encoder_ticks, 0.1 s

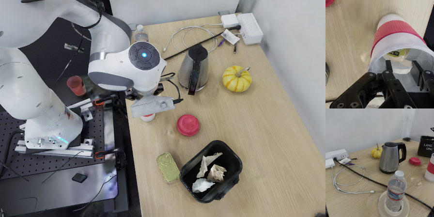R joints 29 -21 -37 -165 7 144 -107, 335 18 135, -4 26 -97, -100 -8 2, 35. Camera 332 -390 822, 8 45 -89, 98 -17 0
2383,1814,1623,174,2123,3689,833,35

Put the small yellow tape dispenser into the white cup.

2391,1810,1615,171,2128,3700,822,50
